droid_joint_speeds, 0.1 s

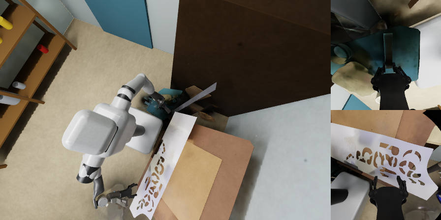R joints -30 8 51 -97 -6 7 71, 248 -434 351, 74 30 -60, 36 -93 -2, 72. L joints 9 40 44 -60 -37 24 -4, 146 361 37, 9 -4 -99, -37 -93 1, 26. Camera 295 114 1492, -7 16 -99, 92 38 0

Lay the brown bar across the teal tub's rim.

[0.00, 0.00, 0.00, 0.00, 0.00, 0.00, 0.00, 0.00, 0.26, -0.08, -0.68, -0.21, -0.87, 0.37, 0.49, 1.00]
